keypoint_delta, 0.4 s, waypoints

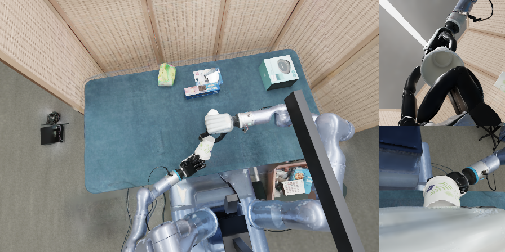R 77 831 182, -30 71 -64, -91 -41 -2, 53, tips -21 87 126, -34 130 143, -36 73 93, -45 82 72, -60 80 61. L 53 883 136, 30 -70 65, 52 69 51, 72, tips 33 78 131, 46 140 137, 41 79 82, 52 86 67, 65 83 53. Camera 1113, -1 96 28, 100 1 0

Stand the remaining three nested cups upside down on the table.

R500500500496499500505503500 L500500500512516511488485489t500500500i500502500
